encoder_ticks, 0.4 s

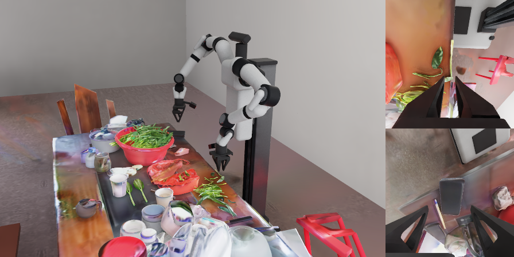R joints -67 91 -100 -100 -63 -35 -20, 198 -414 119, 0 -1 -100, 42 91 -1, 89. L joints -32 76 -89 -138 -12 57 -27, 173 203 46, -1 1 -100, -100 -5 1, 22. Camera 845 1713 860, -31 -89 -34, -94 33 0
1283,3081,912,908,1332,1651,1824,89,1688,2913,1036,481,1909,2697,1746,22

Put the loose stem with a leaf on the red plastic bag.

1283,3081,912,908,1332,1651,1824,90,1673,2907,1008,499,1928,2684,1782,22
